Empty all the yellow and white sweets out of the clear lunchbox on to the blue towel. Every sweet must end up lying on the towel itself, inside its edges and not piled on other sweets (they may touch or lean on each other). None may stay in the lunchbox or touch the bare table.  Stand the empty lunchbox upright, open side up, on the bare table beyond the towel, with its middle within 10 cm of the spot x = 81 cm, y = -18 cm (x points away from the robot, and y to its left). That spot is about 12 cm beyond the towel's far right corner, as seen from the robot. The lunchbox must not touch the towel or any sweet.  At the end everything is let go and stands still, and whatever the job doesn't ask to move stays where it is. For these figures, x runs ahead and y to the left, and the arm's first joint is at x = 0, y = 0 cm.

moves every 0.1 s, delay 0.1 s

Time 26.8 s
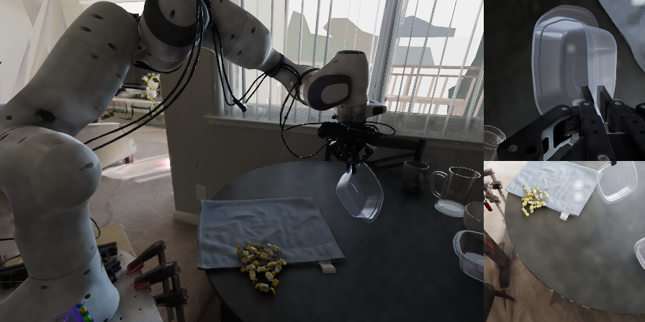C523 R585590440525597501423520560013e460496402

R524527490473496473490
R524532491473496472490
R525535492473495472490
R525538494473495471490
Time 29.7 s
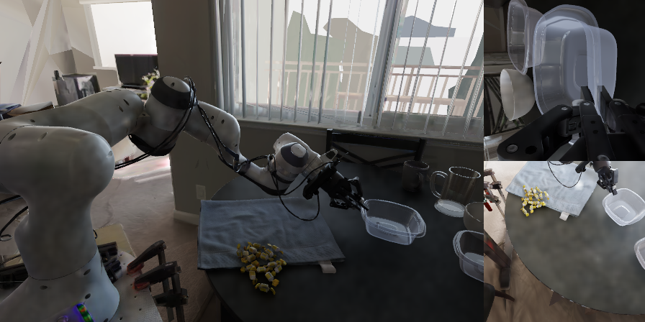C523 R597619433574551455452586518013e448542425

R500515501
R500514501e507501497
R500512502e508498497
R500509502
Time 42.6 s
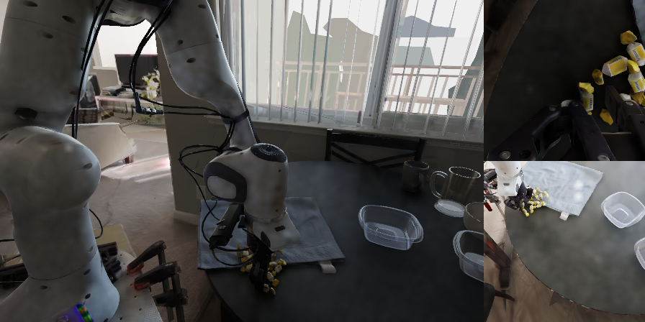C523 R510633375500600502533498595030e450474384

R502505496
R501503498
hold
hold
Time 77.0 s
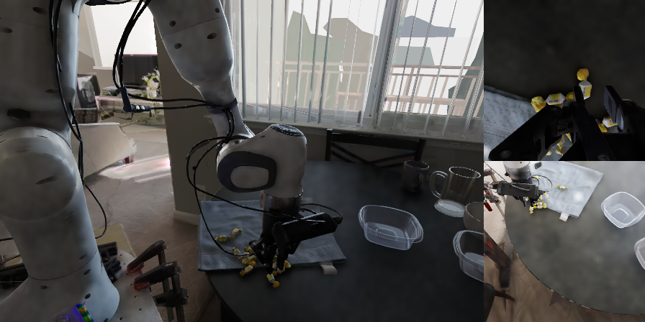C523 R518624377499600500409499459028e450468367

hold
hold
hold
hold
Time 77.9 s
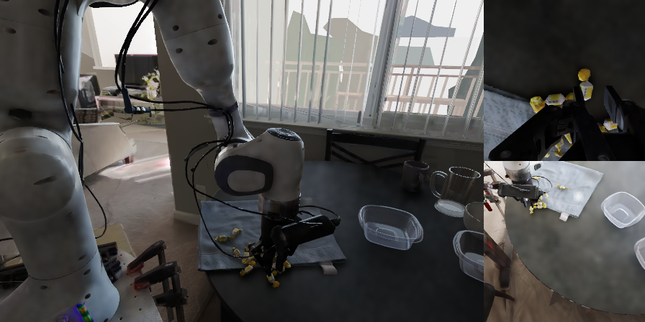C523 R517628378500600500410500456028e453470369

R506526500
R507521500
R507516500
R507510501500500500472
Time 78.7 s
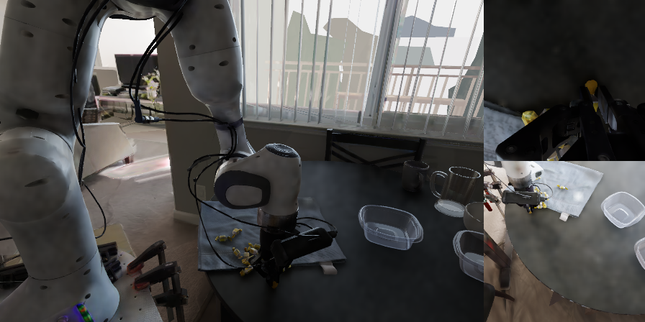C523 R518634377500600500411500454015e459474371

R505502502500500500485
R504502501
R503502501
R502502500
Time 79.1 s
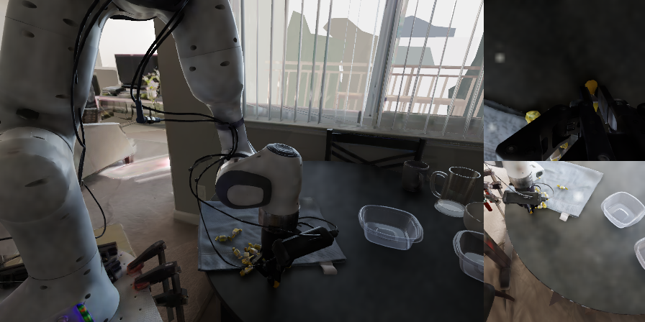C523 R519634378501600500411500454015e459474371

hold
R500496500
R499491500
R500476502500501501490
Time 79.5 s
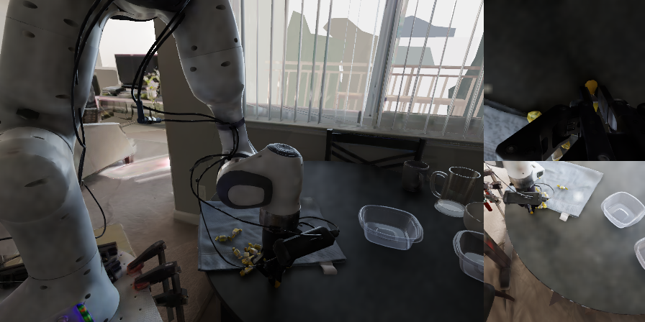C523 R519634378501600500411501454015e458474371

R501461503
R510460520500509502490
R517462537500516501490
R517472554500522501490
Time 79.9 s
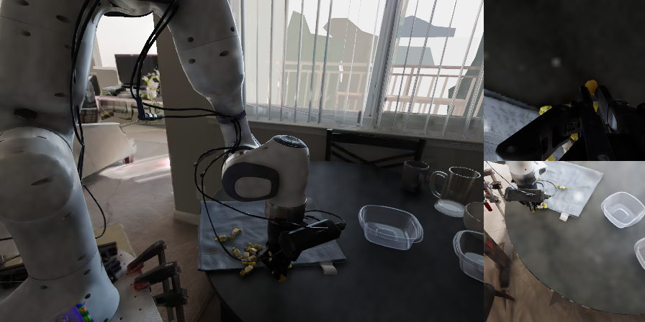C523 R524627381501600500408501460015e455472372

R513483562499524502490
R498491563498522502490
R487497561498521502490
R477500558497519502490
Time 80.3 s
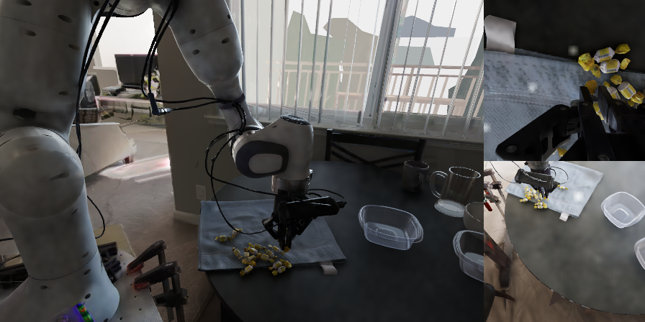C523 R527623401501600502402502480015e452472377

R470500556497518502490
R468501554498517502490
R469503552498517502490
R477513536498513501490
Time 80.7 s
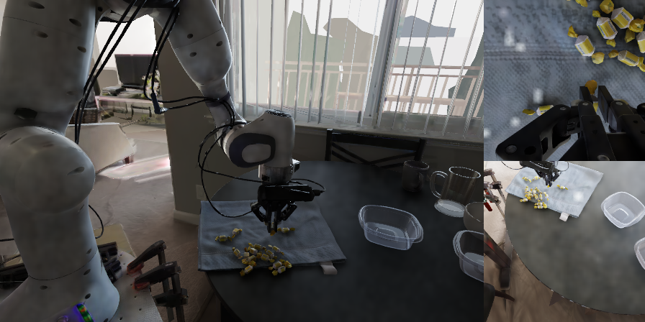C523 R519625420501600501400501495015e450474385

R485523522498510501490e506514518
R493524508498506501490e511514513
R499522501499505500490
R503512498499504500490
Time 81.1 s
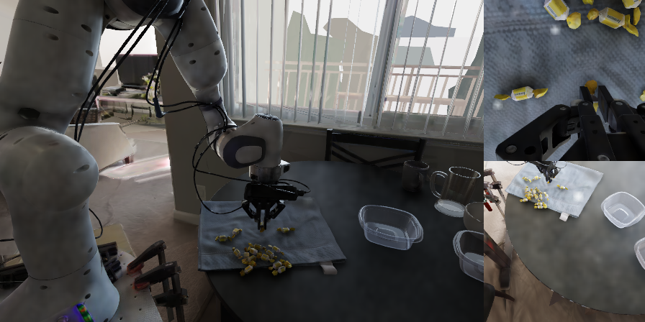C523 R514631425499600500400499500015e450477389

R503504499500503499490
R502498501
hold
hold
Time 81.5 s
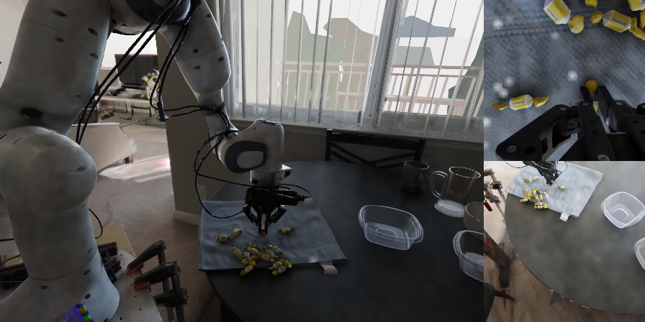C523 R515633425499600500400499502015e452479390

hold
hold
hold
R499499499
R498499499
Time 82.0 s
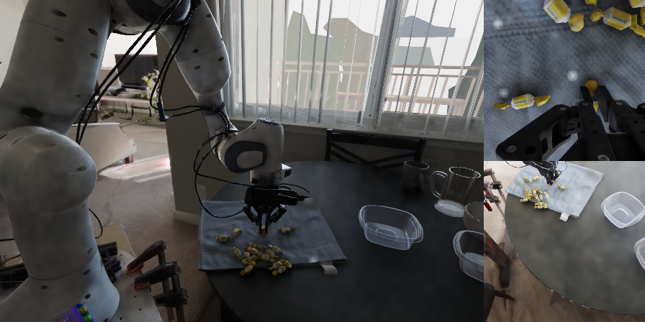C523 R515633425500600500400500503015e452479390

R498499498
R498499498
R498499498
R498499498
R498499498
R499499498
R499499499
R499499499
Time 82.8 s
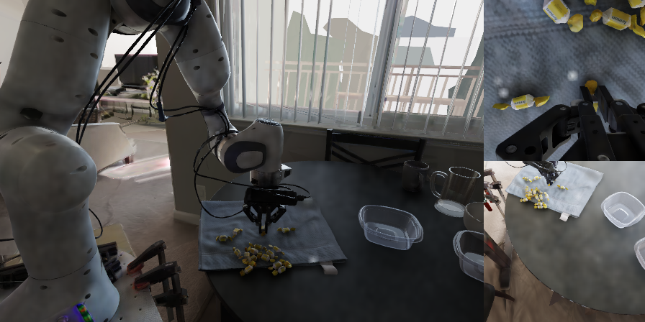C523 R515633425500600500400500503015e452479390

R499499499
R499498499
R499498499
R499498499
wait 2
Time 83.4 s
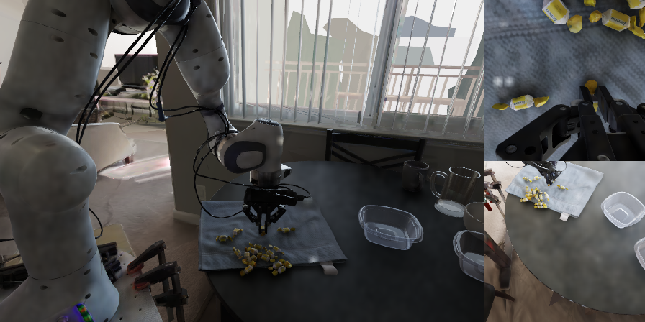C523 R515633425500600500400500503015e452479390

hold
hold
hold
hold
R501499501500500500516
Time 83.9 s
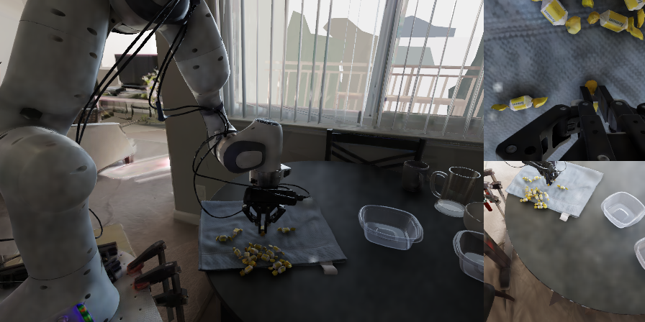C523 R515633425500600500400500503015e451478390

R501500500500500500516
R500500500500500500515
R500500500500500500506
hold
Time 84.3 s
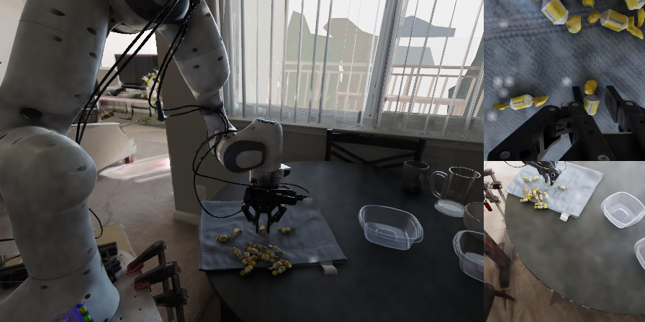C523 R515632425500600500400500503030e451478390

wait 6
R500492500
R500484500
R501468488500509501500
R501456476500518501500
R502460455500532502500
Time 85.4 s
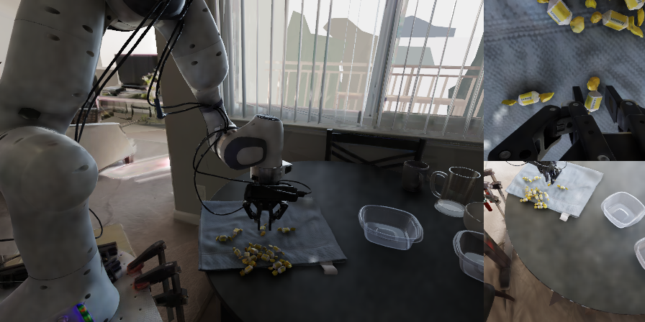C523 R517627423502600500400502510030e449475387

R502470439500543502500
R501481429501550502500
R501489426501553502500
R501496433501550502500
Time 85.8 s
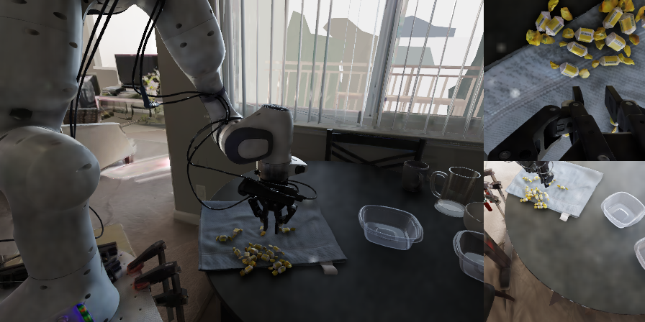C523 R520619403501600498415502553030e445470379

R502501442502547501500
R502508464502534501500
R502514481502522500500
R503512494502511499500
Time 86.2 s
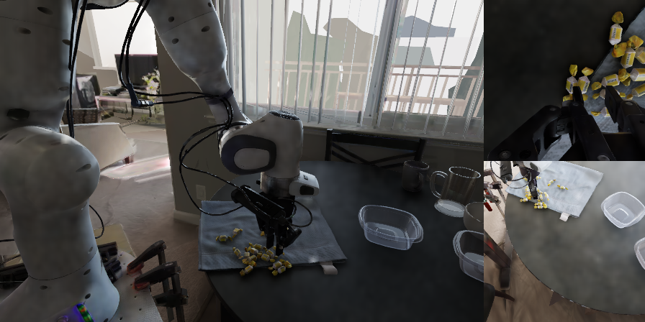C523 R519620388499600499441500581030e445468375

R505510500501506498500
R506508502501503498500
R507507502
R507506501
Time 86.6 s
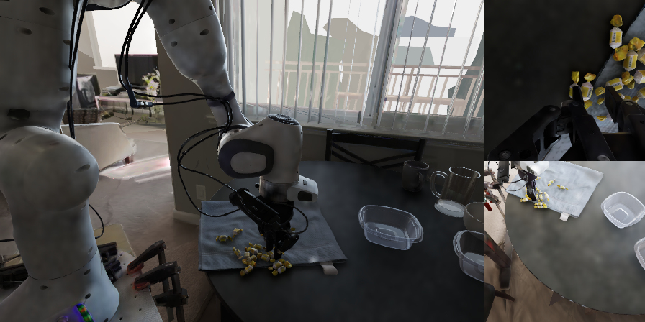C523 R518621388499600500444500583030e446468375

R507506500
R506505500
R505504500
R505502501
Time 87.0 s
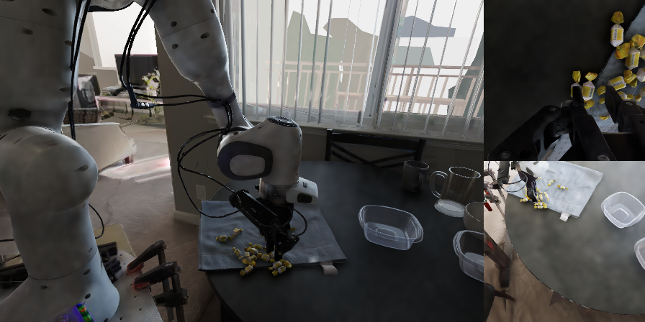C523 R519623387500600500446500584030e447469376

R504500501
R504499501
R502499501
hold
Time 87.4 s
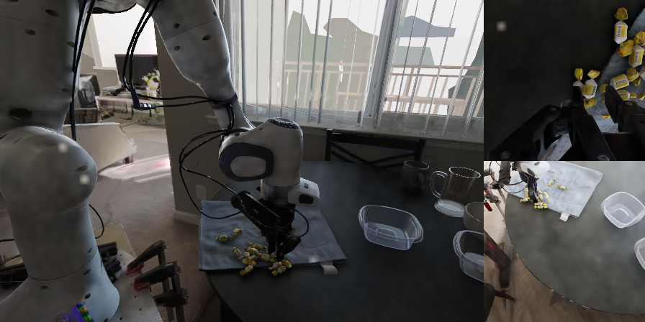C523 R520623388501600500445500584030e447469376

hold
hold
hold
hold
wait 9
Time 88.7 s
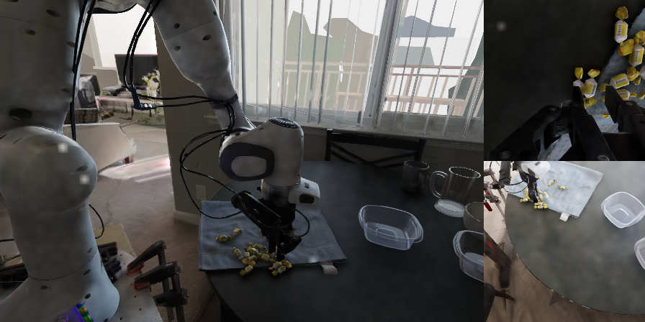C523 R520623388500600500445500584030e447469377

hold
R498502500
R497504500
R495507500
R494509500
R495508499
R496509497499500499493
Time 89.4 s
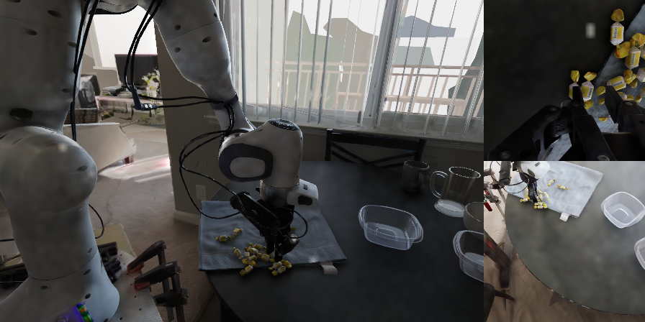C523 R519624389499600500445499584030e448470377

R496509497499500499493
R496509497499500499495
R496510497
R498508496
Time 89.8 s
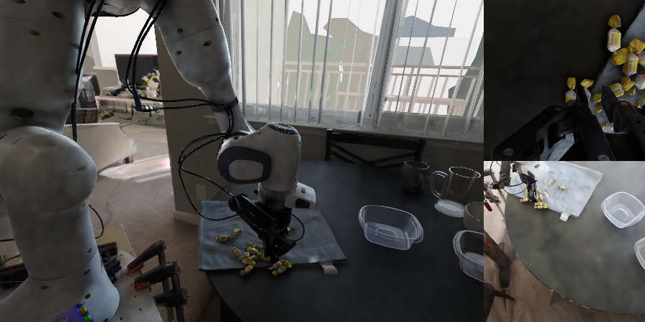C523 R517627389497600500446499584022e449471378

R499508496500499497500
R500509496500499497500
R500510496499500497500
R499511495499500497500
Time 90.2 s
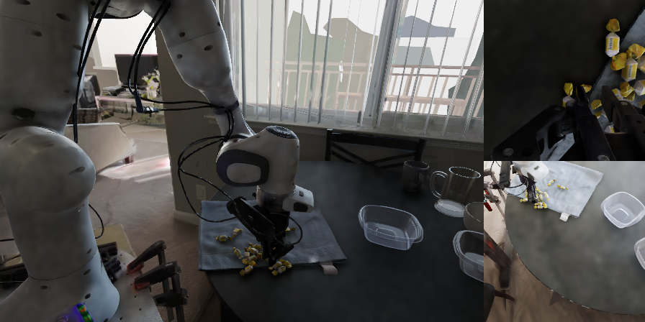C523 R516629389497600501446498584022e450472379

R500509496499500496500
R501509496499499496500
R502510496499499497500
R502510495499499497500
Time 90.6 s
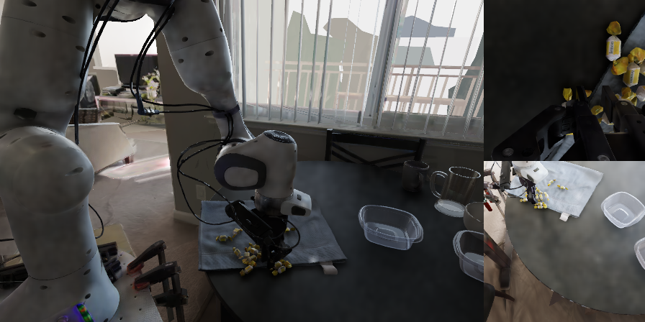C523 R515631389497600500445498584022e451473380

R503511495499500497500
R504509496499500497500
R505506497499500497500
R506504497499500497500
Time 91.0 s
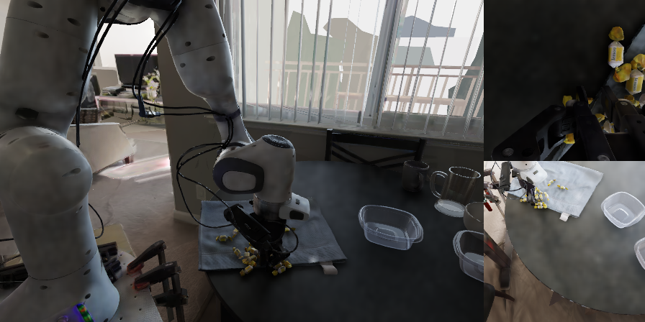C523 R514633388497600500446498584022e453474381

R507502498499500497500
R507502498500500496500
R507502498500500496500
R505502498
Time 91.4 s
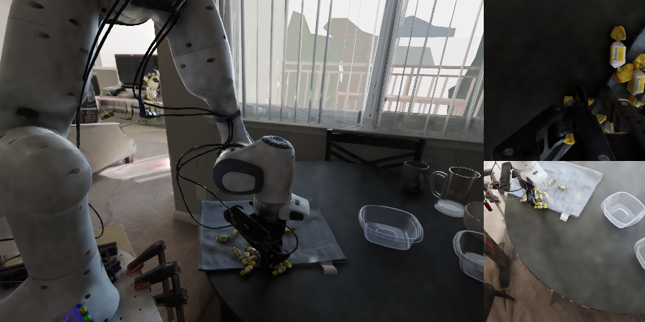C523 R515634388499600500446499584022e453474381

R503501498
hold
hold
hold
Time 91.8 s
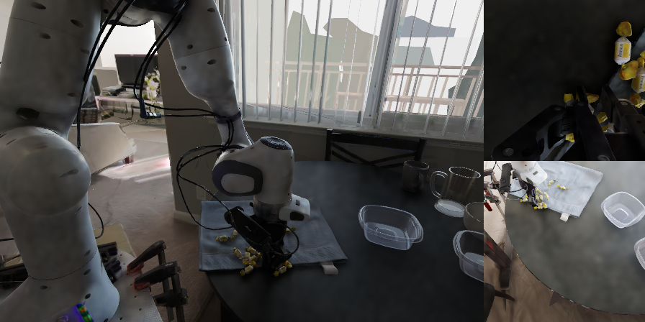C523 R516634388500600500446500584023e454475381

R499500499499499500478
R499500499499500500478
R499500499499500501482
R499500499500500501492
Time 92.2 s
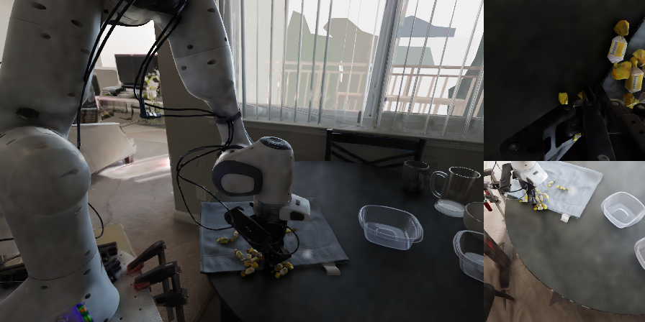C523 R516634388500600500446500584000e454475381

hold
hold
hold
hold
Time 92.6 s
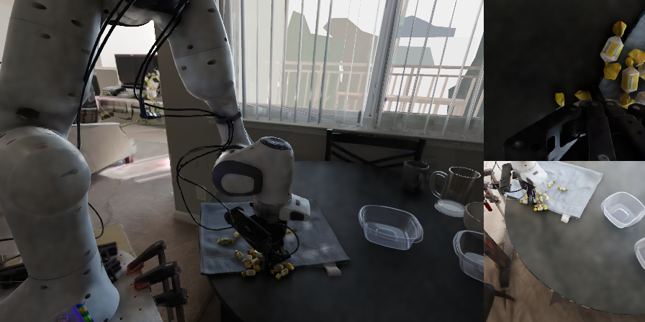C523 R516634387500600500446500584000e454475381

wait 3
R498494500
R498488501
R502473506
R506459512500502500500
R520461532501507500500
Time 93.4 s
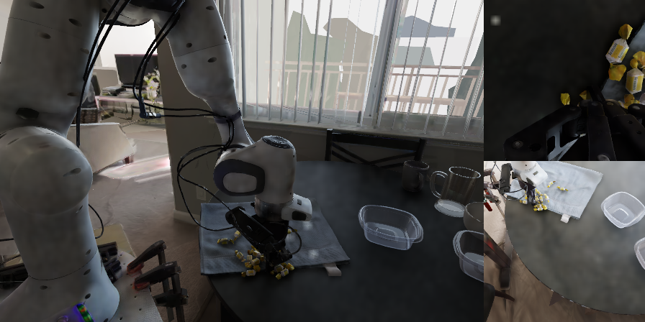C523 R517631386500600498444502583000e452474381

R531468550502512500500
R541481561502515500500
R548491564501516500500
R551501561499516500500
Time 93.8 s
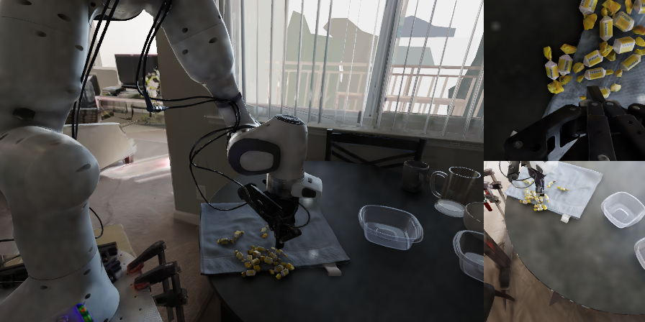C523 R527622401500600501454499589000e449474383

R553507559498516500500
R542521546498513500500
R532533535498510500500
R518535523499507500500
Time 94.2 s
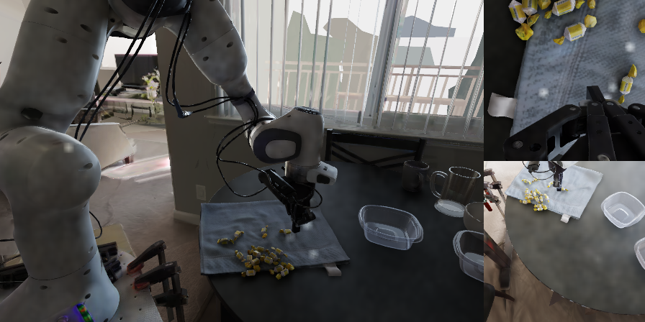C523 R540624413501600499465501594000e454481391

R509532516500505501500
R506520512501504501500e514515505
R505509511503504500500e510507499
R505502511503504500500
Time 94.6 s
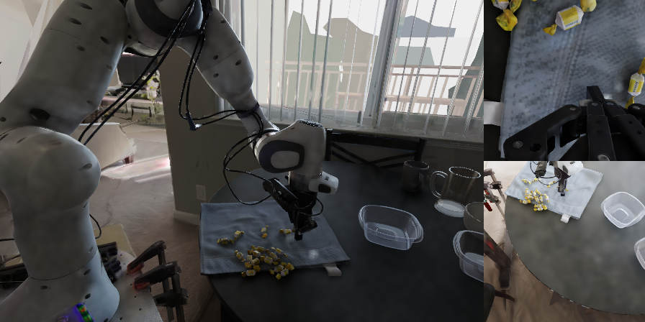C523 R541632415499600497466502594000e457487396

R505499510503503499500
R503499510503503499500
R501499511502503499500
R501499509502502499500
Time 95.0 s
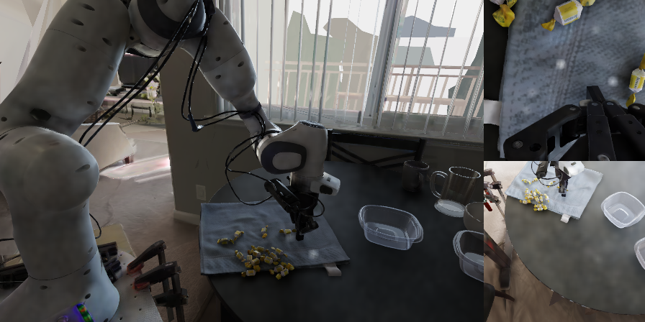C523 R542632416499600498468501595000e458488396

R501499506
R501500502
R501500500
hold
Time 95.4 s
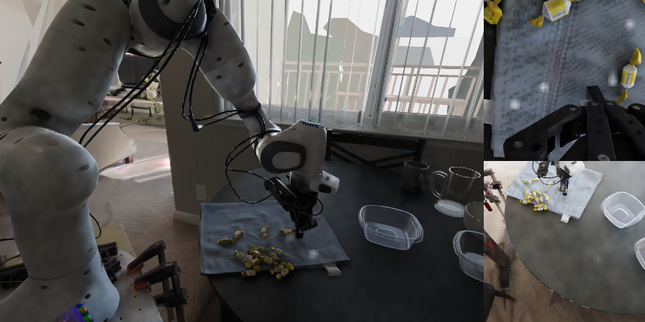C523 R542632417500600499468501595000e459488396

hold
hold
hold
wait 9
R499492499500500500514
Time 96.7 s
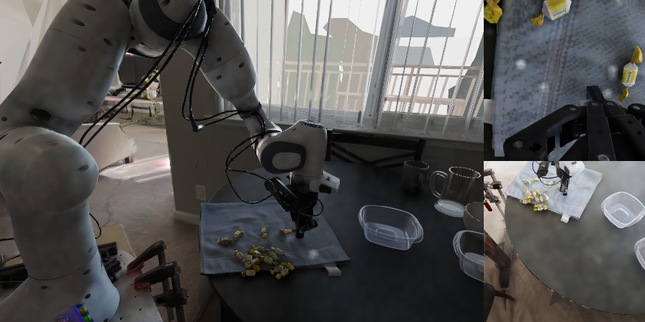C523 R542632417500600500469500595000e459487395

R499484499
R492471487500497500507
R485460474500495500500
R472464453499490501500
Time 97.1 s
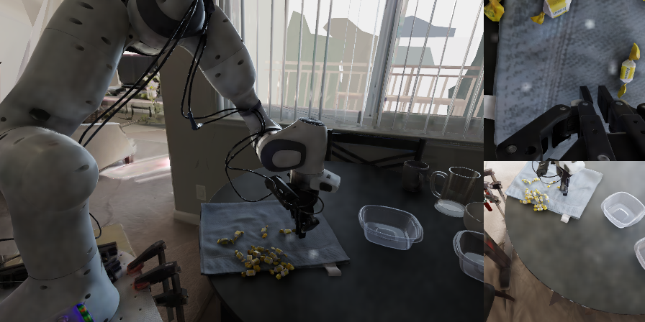C523 R542628416501600500468500595011e457484393

R462472438499487501500
R455481428499484501505
R452487424499483501505
R455490429500484501505
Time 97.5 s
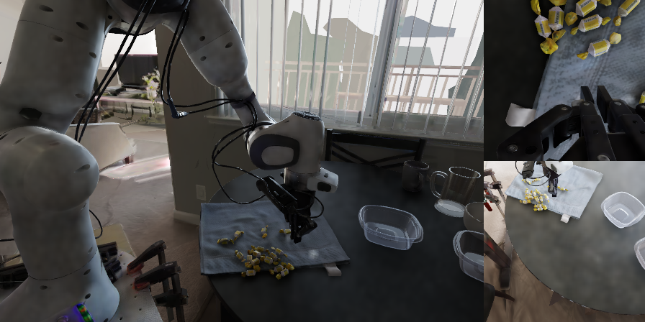C523 R533623398500600499457501590016e452476384

R460492436500485501500
R471497456501488500500
R482501472501491500500
R491501487500494499500
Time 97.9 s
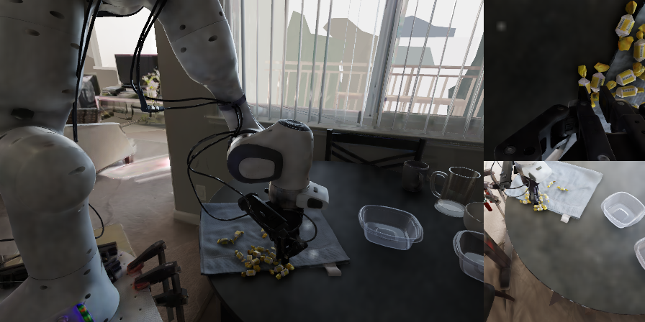C523 R522623382499600499448500585018e449470376

R498500496500496499500
R501498501
R503497501
R503497500
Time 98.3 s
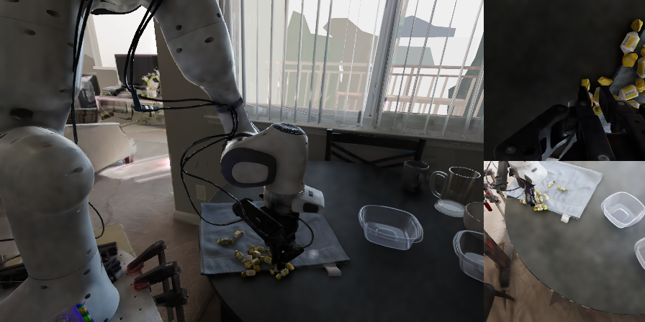C523 R521624381500600499446501584018e449470375

R503497499
R503497499
R502497499
R502497499
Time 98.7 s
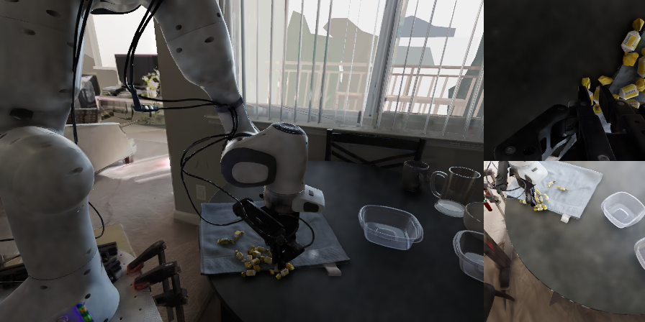C523 R521624381500600499445501584018e449470375

R501498500
hold
hold
hold
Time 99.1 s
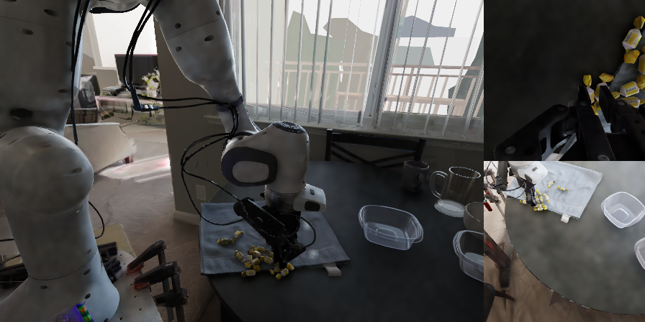C523 R522623381501600500445501583018e449469374

hold
hold
R499504499
R499507499
R499510499
